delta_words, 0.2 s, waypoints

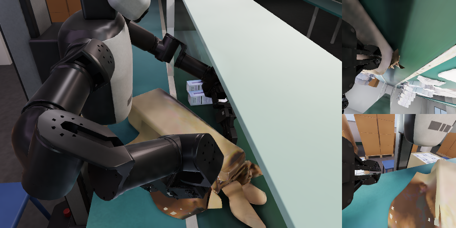R -95 624 512, -63 63 46, 64 75 -16, 3. L 253 733 785, 12 55 -82, 34 -81 -49, 3. Camera 818, 0 58 81, 100 0 0

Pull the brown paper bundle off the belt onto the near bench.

R right 0 open 1 L left 6 down 2 near 6 tipaway 0 open 1
